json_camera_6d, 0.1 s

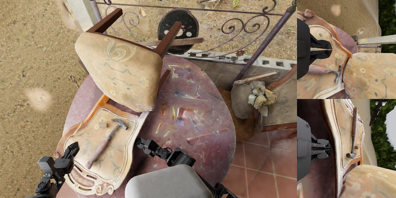R -80 278 906, -72 -12 68, 49 -78 38, 0. L -414 257 792, 5 -54 84, 100 -1 -7, 0. Camera 960, -6 -47 -88
{"right": {"position": [-0.080, 0.278, 0.906], "rotation": [-0.490, -0.611, -0.621, 0.489, -0.783, 0.385], "gripper": 0.000}, "left": {"position": [-0.414, 0.257, 0.792], "rotation": [-0.046, -0.844, -0.535, 0.998, -0.011, -0.069], "gripper": 0.000}}

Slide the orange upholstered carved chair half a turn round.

{"right": {"position": [-0.099, 0.266, 0.893], "rotation": [-0.464, -0.592, -0.659, 0.459, -0.797, 0.393], "gripper": 0.000}, "left": {"position": [-0.419, 0.264, 0.789], "rotation": [-0.054, -0.844, -0.533, 0.998, -0.024, -0.063], "gripper": 0.000}}
